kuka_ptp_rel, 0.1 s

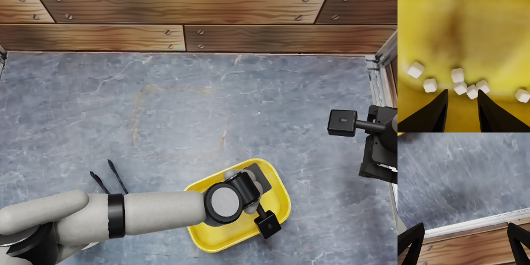R joints -74 66 -78 -97 11 35 -63, 423 -333 207, -1 0 -100, 96 -27 -1, 89. L joints -50 11 -84 -94 -41 24 -75, 363 -92 59, 8 5 -100, -55 84 0, 31. Camera 254 -24 777, 33 4 -94, 4 -100 -3

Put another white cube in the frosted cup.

L: PTP_REL {A1 0.25, A2 -0.43, A3 -0.15, A4 0.51, A5 -0.45, A6 0.33, A7 0.06}
L: GRIP(33.3)
